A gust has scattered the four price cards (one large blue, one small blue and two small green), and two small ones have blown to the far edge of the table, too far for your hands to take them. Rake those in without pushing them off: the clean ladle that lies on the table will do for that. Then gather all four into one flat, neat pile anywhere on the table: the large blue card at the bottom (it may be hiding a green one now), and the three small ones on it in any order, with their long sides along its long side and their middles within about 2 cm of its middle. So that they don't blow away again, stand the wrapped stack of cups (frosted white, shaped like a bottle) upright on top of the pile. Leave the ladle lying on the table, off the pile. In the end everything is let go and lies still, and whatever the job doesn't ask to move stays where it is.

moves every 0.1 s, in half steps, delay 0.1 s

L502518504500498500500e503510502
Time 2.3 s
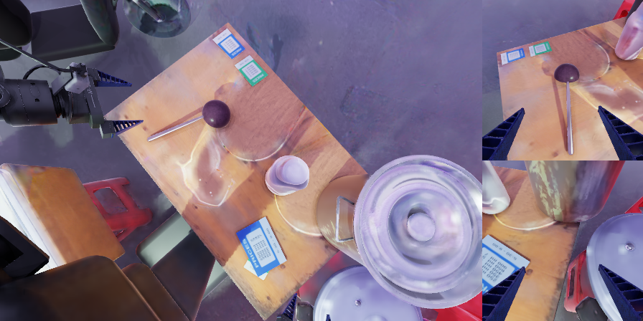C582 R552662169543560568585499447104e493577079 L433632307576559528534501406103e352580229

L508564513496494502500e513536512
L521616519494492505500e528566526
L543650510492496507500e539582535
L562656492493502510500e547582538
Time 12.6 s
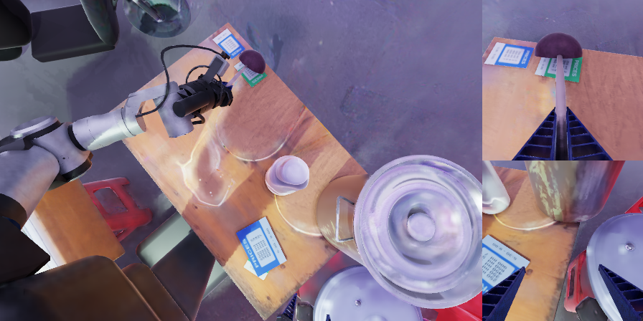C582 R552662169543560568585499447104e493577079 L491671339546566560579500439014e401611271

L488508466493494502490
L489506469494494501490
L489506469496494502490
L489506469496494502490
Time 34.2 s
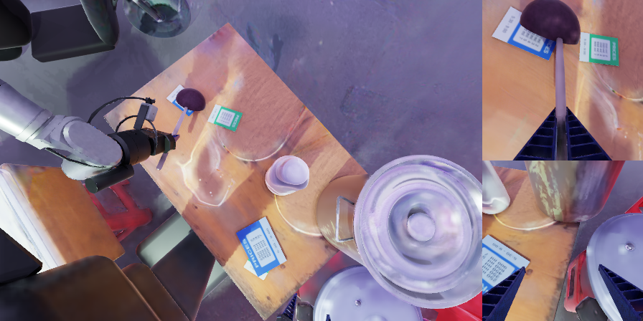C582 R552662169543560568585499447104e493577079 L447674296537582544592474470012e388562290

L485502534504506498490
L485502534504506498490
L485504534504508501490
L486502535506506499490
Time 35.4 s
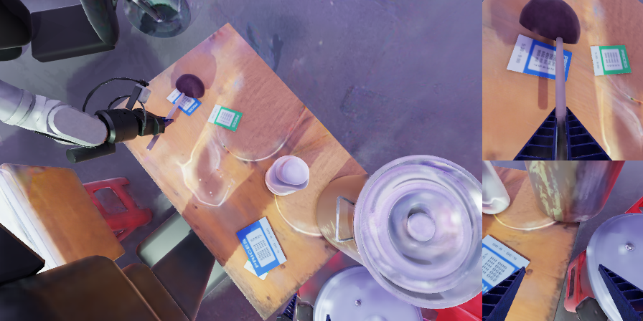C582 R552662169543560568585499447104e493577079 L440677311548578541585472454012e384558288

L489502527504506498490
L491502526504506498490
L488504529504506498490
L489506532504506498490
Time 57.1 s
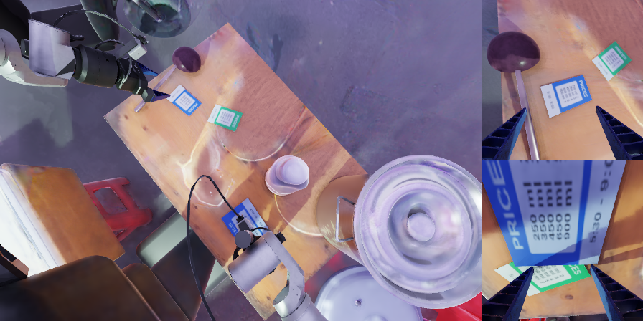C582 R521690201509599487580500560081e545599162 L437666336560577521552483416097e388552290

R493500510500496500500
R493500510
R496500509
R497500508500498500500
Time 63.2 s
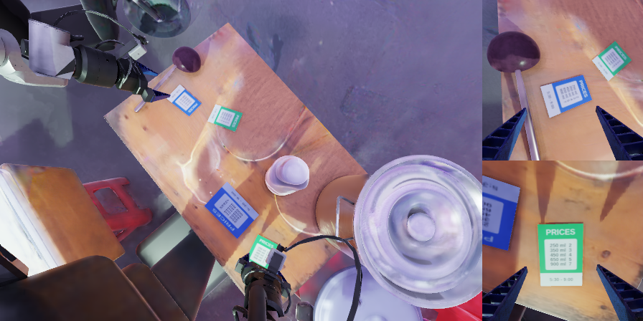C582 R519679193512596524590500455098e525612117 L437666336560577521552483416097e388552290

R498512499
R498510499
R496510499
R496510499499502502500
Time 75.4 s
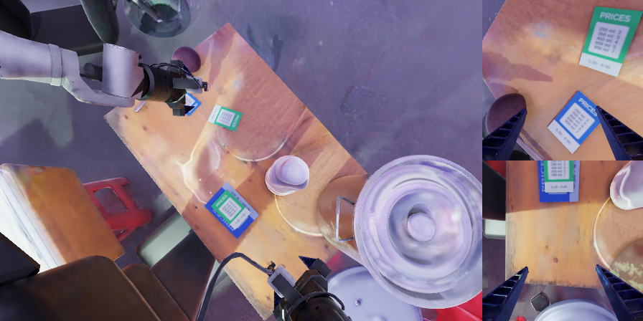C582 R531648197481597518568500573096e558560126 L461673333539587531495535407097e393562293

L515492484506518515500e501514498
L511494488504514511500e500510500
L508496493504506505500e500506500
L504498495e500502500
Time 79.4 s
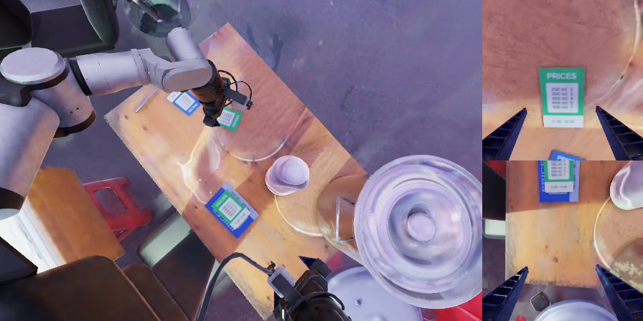C582 R531648197481597518568500573096e558560126 L486681317524596490465499406097e420588291

L497510500503502500500
L497508500
L497508498
L499508502
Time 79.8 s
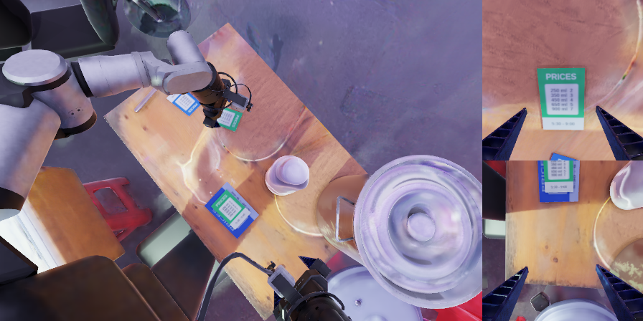C582 R531648197481597518568500573096e558560126 L487683317525596491464500407097e420588291

L497510500
L497510500
L497510500
L497508500
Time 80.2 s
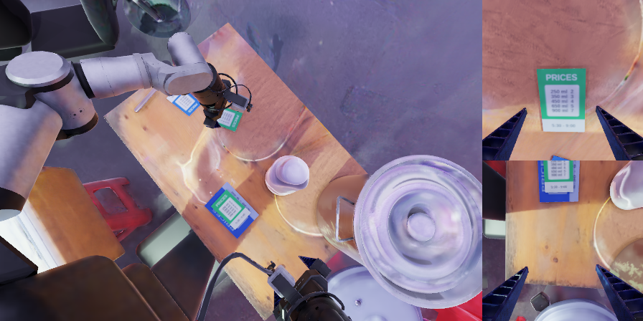C582 R531648197481597518568500573096e558560126 L487684317525596491464501407097e420589291

L497508500
L497508500
L497510500
L497510500
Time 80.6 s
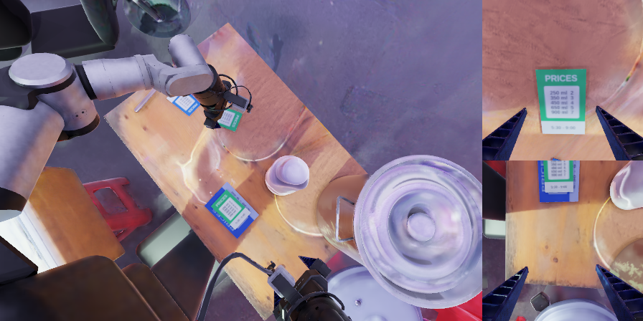C582 R531648197481597518568500573096e558560126 L487685317525596491464501407097e421589290

L497510500
L497508500
L497508500
L497510500
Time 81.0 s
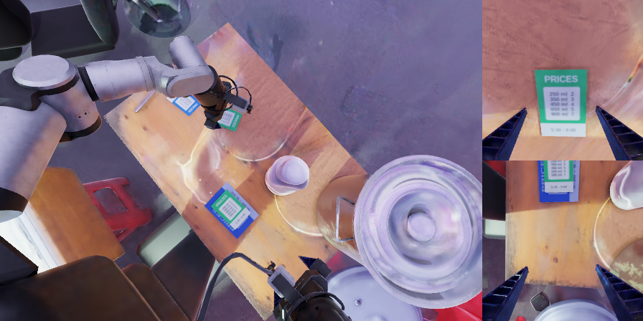C582 R531648197481597518568500573096e558560126 L487686317525596491464500407097e422590290

L496510502
L496510502
L497510500
L497508500
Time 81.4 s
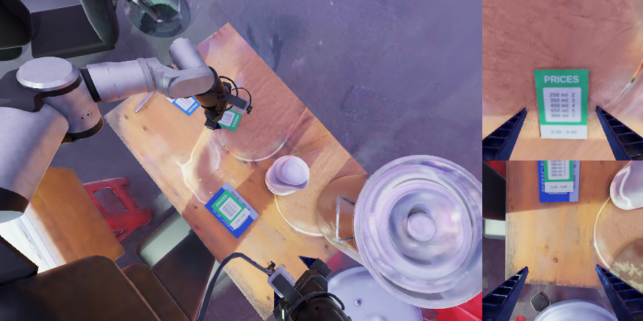C582 R531648197481597518568500573096e558560126 L487688317525596491464501407097e422591290

L497508500
L497510500
L497510500
L494508501
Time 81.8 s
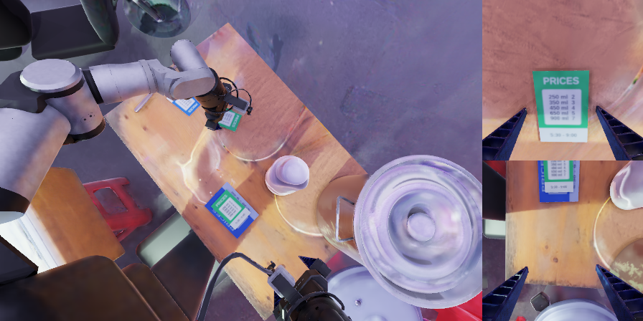C582 R531648197481597518568500573096e558560126 L487689317525596491464501407097e423592289

L496508502
L497510500
L497510500
L497508500
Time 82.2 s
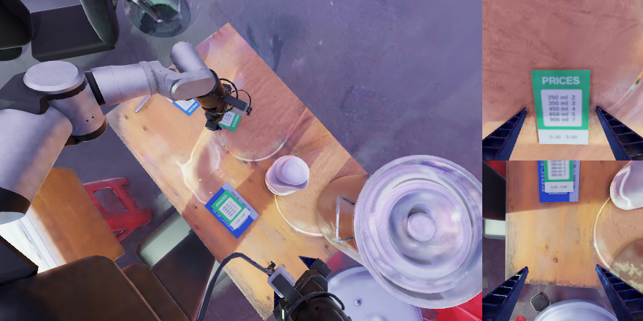C582 R531648197481597518568500573096e558560126 L487690317525596491464500407097e423592289

L500500500
hold
hold
hold
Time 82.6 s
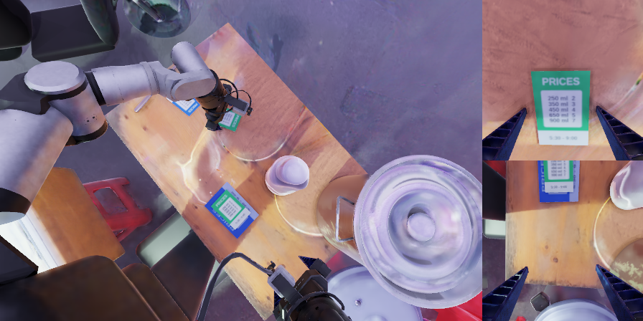C582 R531648197481597518568500573096e558560126 L487690317525597491464500407098e423592289

hold
L499502502
L499502502500500500473
L499502502500500500473
L500502500500500500485
hold
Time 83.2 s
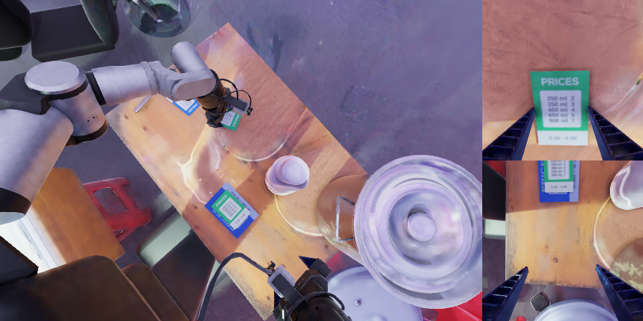C582 R531648197481597518568500573096e558560126 L487690317525597491464501407074e424592289

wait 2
L500496500500500500507
L500490500
L499468494
L500448487
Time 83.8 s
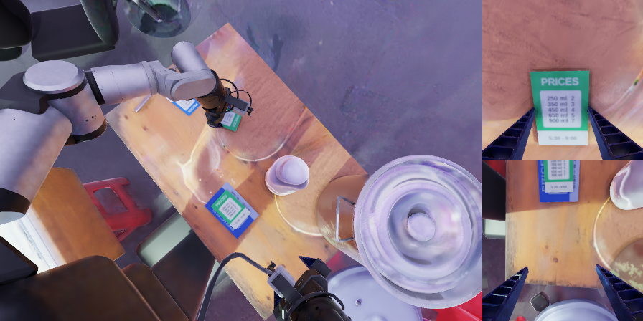C582 R531648197481597518568500573096e558560126 L487689316525597491464500407074e422591289

L503440457
L506442429
L508444413
L507444415
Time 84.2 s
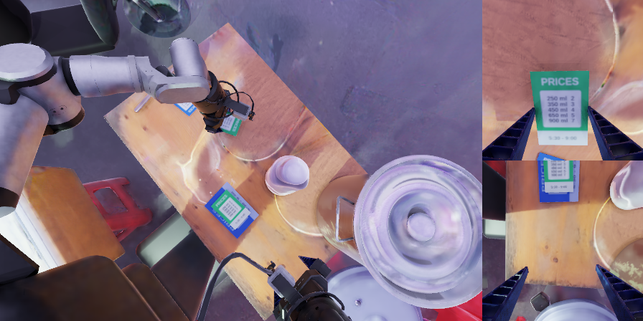C582 R531648197481597518568500573096e558560126 L488677306525597492466501406074e415585292

L507444418
L507444418
L506466452
L504488485
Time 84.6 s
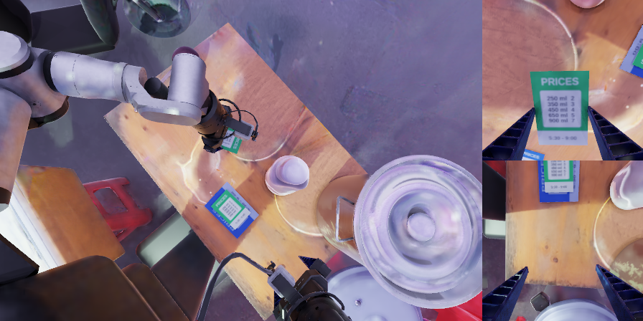C582 R531648197481597518568500573096e558560126 L489667290524597491465500406074e412581294

L499498504
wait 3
L503512477499504502500e508508499
L513542410498516506500e534532491
L525568325497532508500e569560479
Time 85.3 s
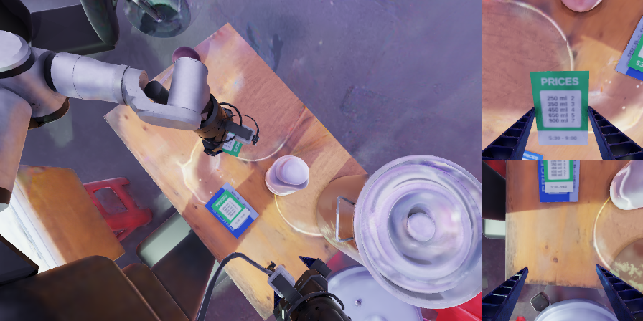C582 R531648197481597518568500573096e558560126 L490668286523597491462500407074e414582293

L525570268498544503500e590570468
L516552261498546499500e593564457
L503528291498542496500e583550457
L497510365499528494500e554528468
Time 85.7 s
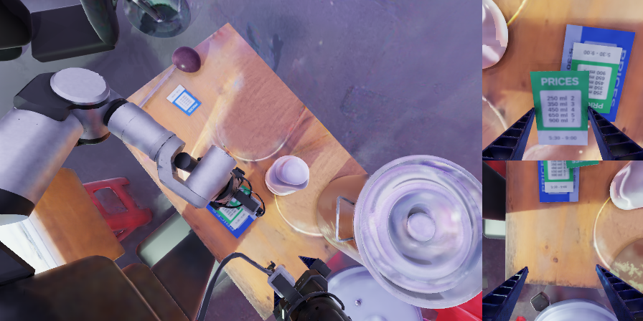C582 R531648197481597518568500573096e558560126 L494680243519597485438499421074e429594287

L497502445500512497500e520510487
L498500489
hold
hold
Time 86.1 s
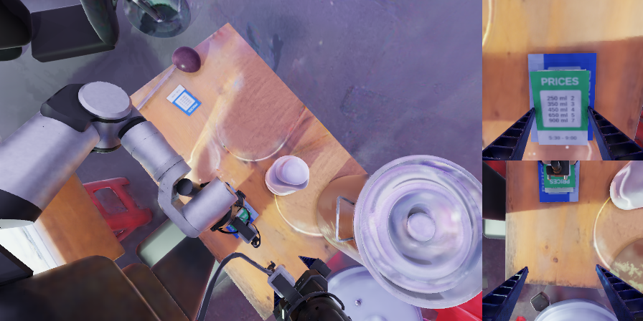C582 R531648197481597518568500573096e558560126 L494681231519597483432500427074e435598283

hold
L501510498
L502522497
L498528496
L498528496
L500526497
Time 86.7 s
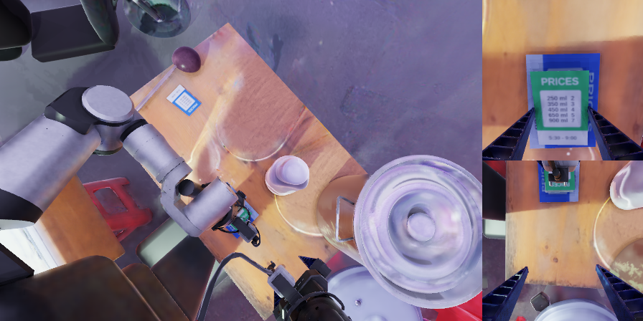C582 R531648197481597518568500573096e558560126 L494685231519597483432501427074e435599282

L498526499
L498516499
L497506498
L500500497497500500522
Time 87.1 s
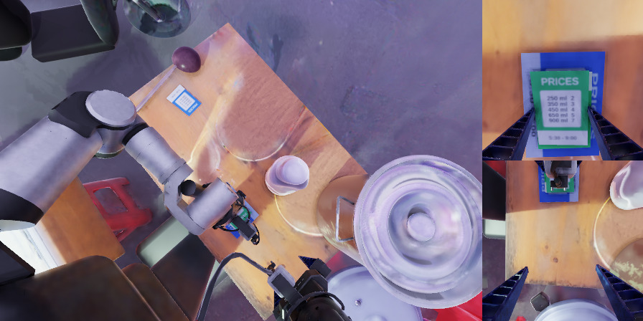C582 R531648197481597518568500573096e558560126 L494689231519597483432500427074e435601281

L500500497497500500522
L500502500500500500513
hold
hold
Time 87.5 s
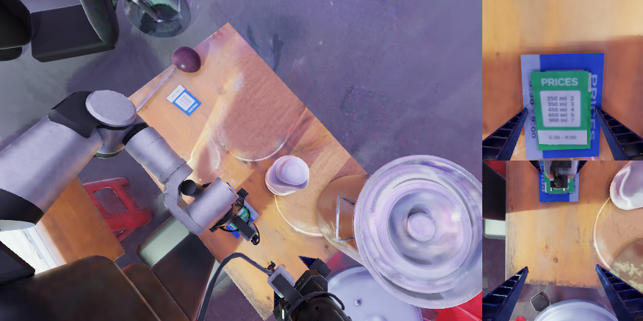C582 R531648197481597518568500573096e558560126 L494689231519597482431500427095e435600281

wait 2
L495476506
L493450512
L487438543
L476440565
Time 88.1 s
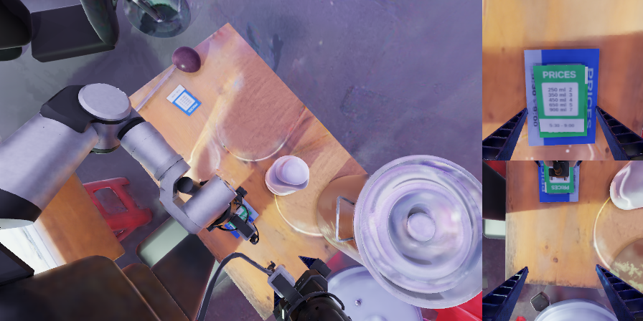C582 R531648197481597518568500573096e558560126 L492683233518597482431499427095e433597284

L470442575
L471440571
L473440572
L473442575
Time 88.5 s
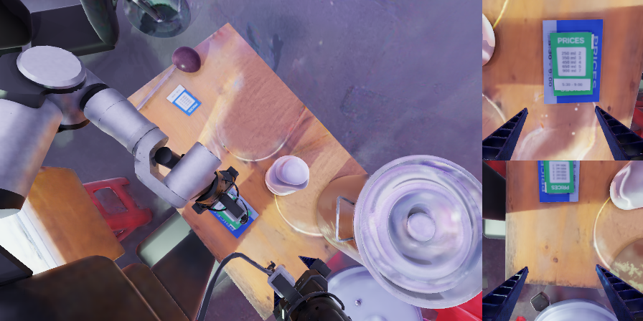C582 R531648197481597518568500573096e558560126 L485671248518597482431499427095e422584292

L473442575
L472442577
L486464545
L499488514
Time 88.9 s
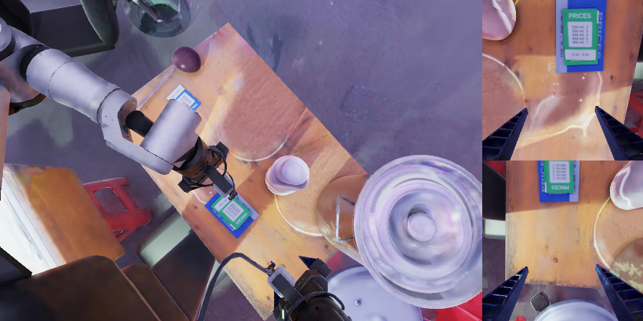C582 R531648197481597518568500573096e558560126 L479660262518597482431499427095e411572296

L502498497
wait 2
L502502507e500500500
L499512527502500501500e500500500
L495524556505498506500e500500500
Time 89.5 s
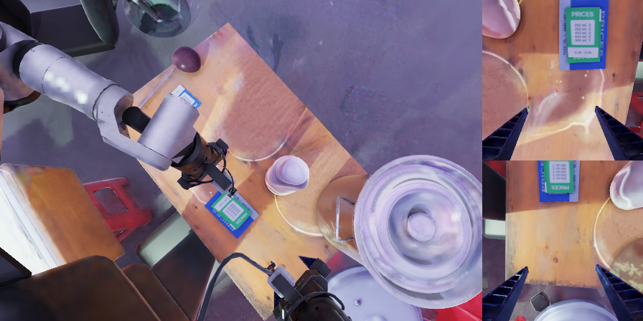C582 R531648197481597518568500573096e558560126 L480660264519597482431500428095e410570296

L486536585508496509500e500502500
L480544605510494510500e500502500
L468550621513494512500e501504498
L456548635514494515500e503504500
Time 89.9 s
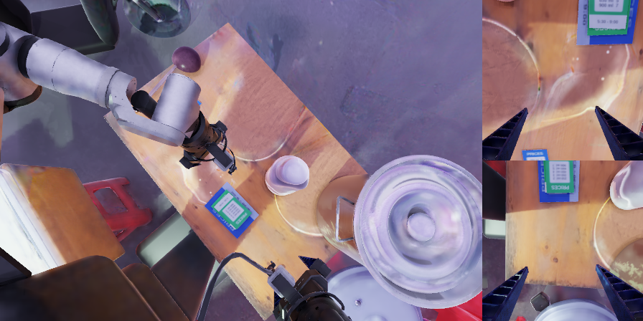C582 R531648197481597518568500573096e558560126 L476668282513598488432500427095e410571296

L445544639514494515500e503504500
L432540642514494515500e500504500
L424532633514494515500e500504500
L421524624514494515500e500504500
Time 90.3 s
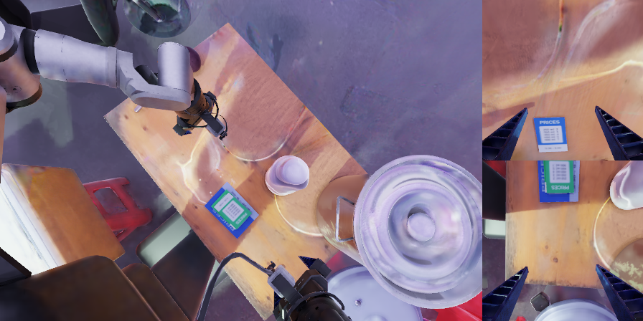C582 R531648197481597518568500573096e558560126 L464676310502600498434500425095e411571296

L423516608510496513500e500502500
L432510589510496510500e500502500
L446504567508498509500e500502500
L465500539504498505500e500500500
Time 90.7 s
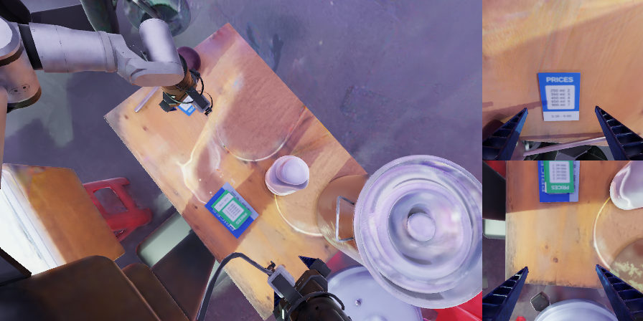C582 R531648197481597518568500573096e558560126 L450679331494600506435500424095e411572296

L486500515e500500500
L498500503
hold
hold
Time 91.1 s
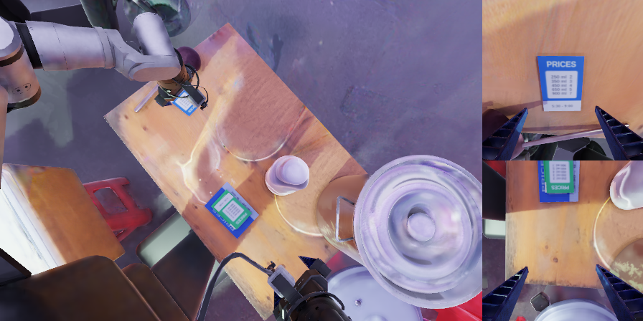C582 R531648197481597518568500573096e558560126 L447679334492599506436500423095e411572296

hold
L502502501
L502506501498500496500
L500506500
L496508499497500498500
L499506502497500498500
L498504503
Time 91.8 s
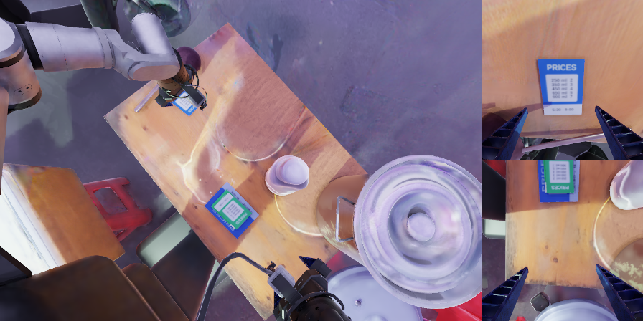C582 R531648197481597518568500573096e558560126 L447681334495600505435500424095e410573296

L500506500498498496500
L498508499
L497508500497498498500
L500506500495500496500
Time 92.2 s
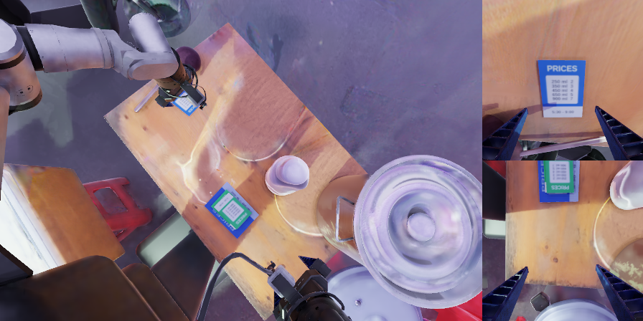C582 R531648197481597518568500573096e558560126 L447682334497600503436500423095e410574295

L499508502
L497506500
L498506499498498496500
L498506499
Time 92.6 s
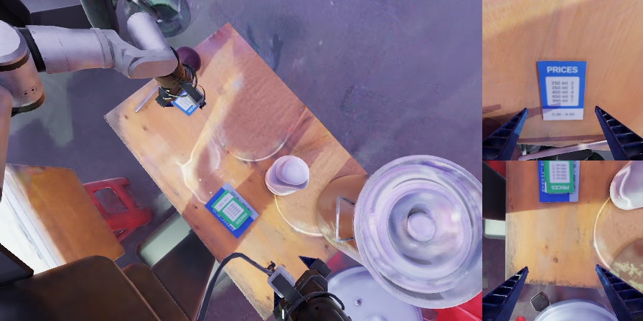C582 R531648197481597518568500573096e558560126 L447683333499600501436500423095e410575295

L496506502497498498500
L498506503
L497508500497500498500
L498506499
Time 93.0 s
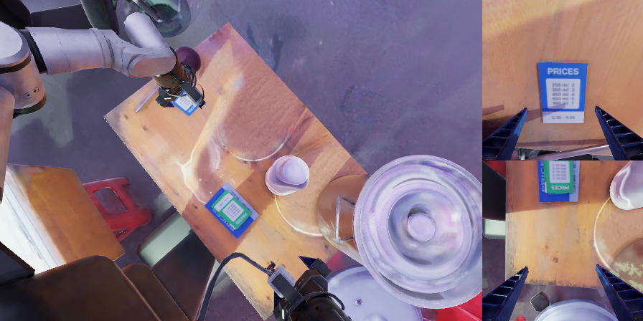C582 R531648197481597518568500573096e558560126 L447684334501600499436500423095e410576295

L497506500
L500506500500498497500
L498508499
L497508500
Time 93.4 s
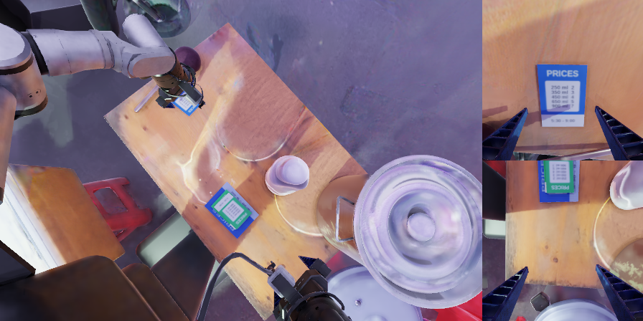C582 R531648197481597518568500573096e558560126 L447685333503600498437500423095e410577295

L500508500498500499500
L500506500
L497504500
L497506500
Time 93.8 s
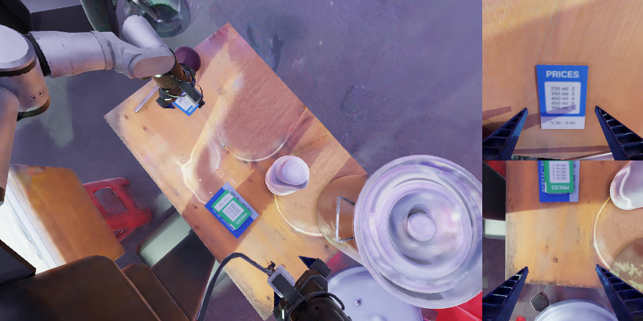C582 R531648197481597518568500573096e558560126 L447686333503600498437500423095e410578294

L498508499
L500508500
L500508500
L497506500
